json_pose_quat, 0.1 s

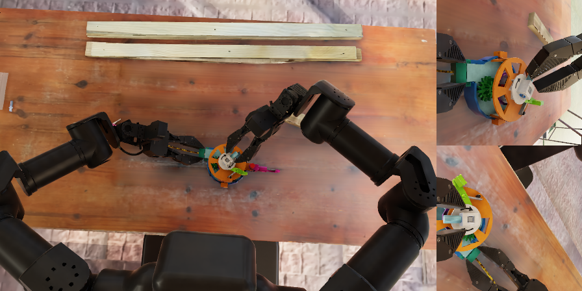R 354 -55 103, -47 47 -75, 70 71 0, 31. L 366 56 23, -3 -82 -57, -100 3 0, 30. Camera 141 -22 1122, 22 2 -97, 7 -100 0
{"right": {"position": [0.354, -0.055, 0.103], "rotation": [0.327, -0.356, -0.865, -0.137], "gripper": 0.031}, "left": {"position": [0.366, 0.056, 0.023], "rotation": [0.333, 0.617, -0.637, 0.321], "gripper": 0.030}}

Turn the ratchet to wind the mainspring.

{"right": {"position": [0.356, -0.057, 0.103], "gripper": 0.034}, "left": {"gripper": 0.000}}
